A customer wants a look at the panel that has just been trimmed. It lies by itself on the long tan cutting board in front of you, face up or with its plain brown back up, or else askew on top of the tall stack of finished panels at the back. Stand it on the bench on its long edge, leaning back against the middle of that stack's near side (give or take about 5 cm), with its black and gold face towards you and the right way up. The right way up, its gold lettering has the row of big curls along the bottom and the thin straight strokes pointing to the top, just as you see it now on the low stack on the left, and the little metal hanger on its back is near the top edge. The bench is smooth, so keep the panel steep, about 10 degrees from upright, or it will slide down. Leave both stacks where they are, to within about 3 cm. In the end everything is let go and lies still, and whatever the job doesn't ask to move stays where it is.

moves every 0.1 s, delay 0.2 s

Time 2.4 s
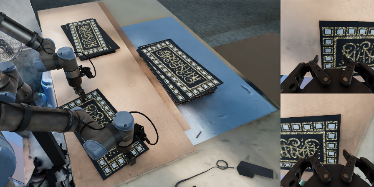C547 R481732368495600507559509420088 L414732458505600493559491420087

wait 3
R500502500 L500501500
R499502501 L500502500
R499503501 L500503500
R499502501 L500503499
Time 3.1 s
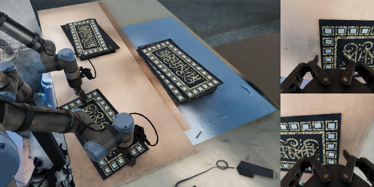C547 R481733367495600507559508420088 L414733458505600493559491420087

R500503501 L500503499
R500503501 L499503499
R499503501 L499503499
R499502501 L499502499
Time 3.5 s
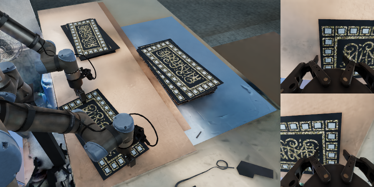C547 R480734368495600507559509420088 L414734458505600493559491420087

R499502501 L500502499
R499502501 L500503499
R499502501 L500503499
R499502501 L499503499
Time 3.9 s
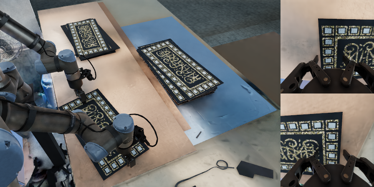C547 R480735368495600507559509420088 L414735458505600493559491420087

R499503501 L499503499
R499503501 L499503499
R500503501 L500503500
R500502501 L499502500
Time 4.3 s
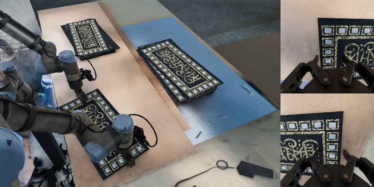C547 R480736368495600507559509420088 L414736457505600493559491420087

R500502501 L499502500
R500502501 L499502500
R500502500 L500502500
R500502500 L500503500
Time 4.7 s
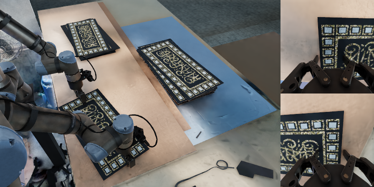C547 R480737368495600507559509420088 L414737457505600493559491420087

R500500500 L500500500
L500500500
R500499500
hold
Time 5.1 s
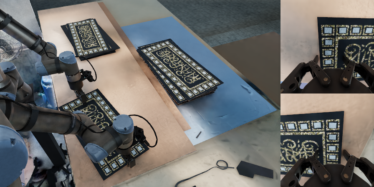C547 R480737368495600507559509420088 L414737457505600493559491420087

hold
hold
L500501500
hold
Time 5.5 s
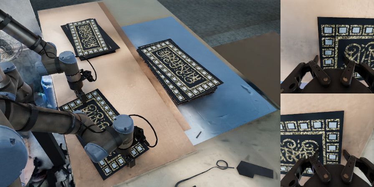C547 R480737368495600507559509420088 L414737458505600493559491420087

L500503500
L499503499
L499504499
L500500500
L500500500
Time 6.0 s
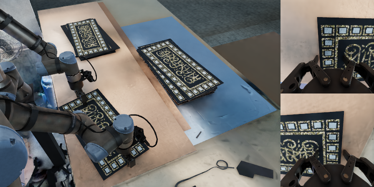C547 R480737368495600507559509420088 L414737457505600493559491420087

L498498500
hold
hold
hold
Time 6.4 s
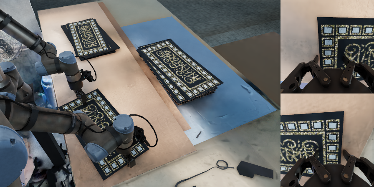C547 R480737368495600507559509420088 L414737457505600493559491420087

hold
R498500501 L501499499
R497500502 L502499497
R497500503 L503499496
R497500503 L503500496
R498500503 L502501497
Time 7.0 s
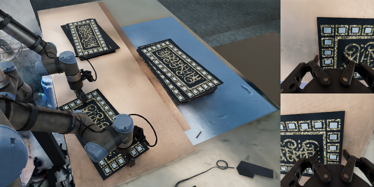C547 R480737369495600507559508420088 L415737457505600493559491420087

R498500503 L501501497
hold
hold
hold
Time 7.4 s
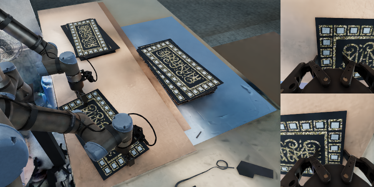C547 R479737370495600506559508420088 L415737456505600493559491420087

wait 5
R498498502 L500499498
R498497502 L501497498
R497493502 L500493498
R496491502 L501490499
R481489501501503500500 L492490503500503499500
R466490500501506500500 L486491507500506499500
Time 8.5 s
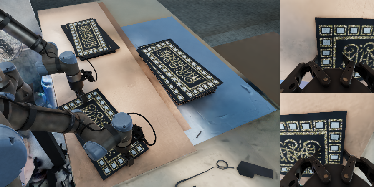C547 R479735370495600506559508420088 L415735456505600493559492420087

R452494499501508500500 L478495510499508500500
R449497499501508500500 L477498511499509500500
R447499499501508500500 L476500510499509500500
R447498499501508500500 L476499510500509499500
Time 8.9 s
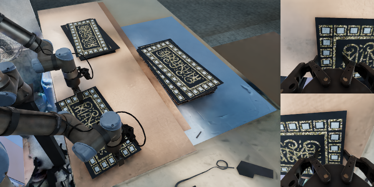C547 R464733368495600506552508415088 L408733460504600493552492415088

R448498500501508500500 L477499509499508500500
R448498501501508500500 L477500509499508500500
R458502501501507500500 L482504507499507500500
R468506502501505500500 L486507504499506499500
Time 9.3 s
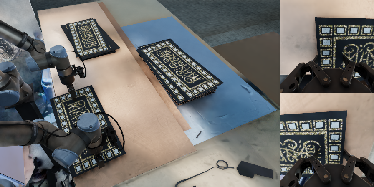C547 R445733367496600506542508410088 L399733464503600492543492410088

R484507503 L493508501499503499500
R493505503 L497507498
R499502503 L500504497
R499500503 L500503497
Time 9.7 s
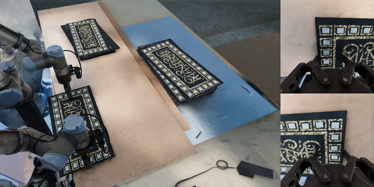C547 R437736367497600507538507408088 L396735466504600492538491408088

R499499503 L500501497
R499499503 L500501497
R499499503 L499501497
R499499503 L499501497
R499498503 L500500497
R499498503 L501500497
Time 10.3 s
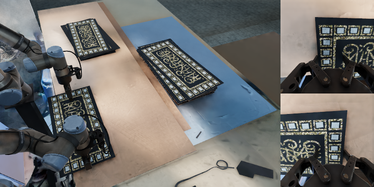C547 R437736367497600507538507408088 L395736466503600492538491408088

R499499503 L501500497
R499499503 L500500497
R501499500 L499500500
R502498497 L498500502
R503492495 L497495505
R503488492 L496489507
R502467494 L497469504501500500494
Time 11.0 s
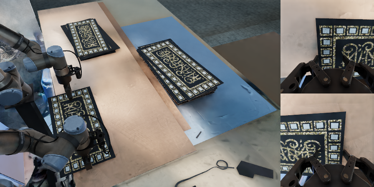C547 R437735366496600507538508408088 L395735467504600491538491408087

R502449497501500499500 L498453500502501500494
R510437495502500496500 L495456481510510497487
R517440490503500494500 L490471464518519495493
R525441485503501493500 L486488451524526494488
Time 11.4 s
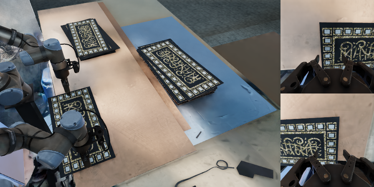C547 R439720364498600508538508408088 L394721467504600495535494407081

R527442484503501492500 L486493452525526494495
R530443483503501491500 L486500451525526494490
R530443482503500491500 L485501451525525494495
R531443481503500491500 L485503451525525494491
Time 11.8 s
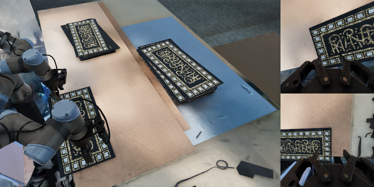C547 R448698358508599511539508408088 L389717449516596523503523403069

R531443481503501490500 L487502451525526493495
R531443481504501490500 L488504451525526493491
R531443481504501490500 L488504451525526494495
R528449482503500492500 L489506451525526494492
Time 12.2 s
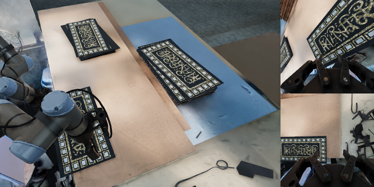C547 R460677352520597515539507408088 L384718431535583544477553419059

R524457485502500493500 L489507451525526494500
R517469489502500495500 L492512454524525494495
R513477492501501496500 L495514457523523494500
R507488496 L499517466519519495500
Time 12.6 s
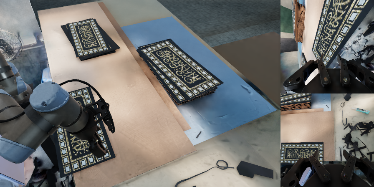C547 R469661346529594519539506408088 L380721413557563553460577451051

R503494498 L501517473515516496500
L502514482510511498500
L501511486508508498500
L501505493504504499500
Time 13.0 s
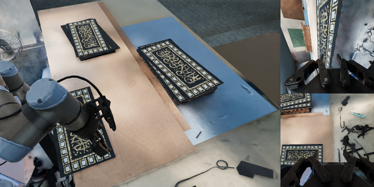C547 R471658345531593518539506408088 L381727402571549551456587477049

L500503497
hold
hold
hold
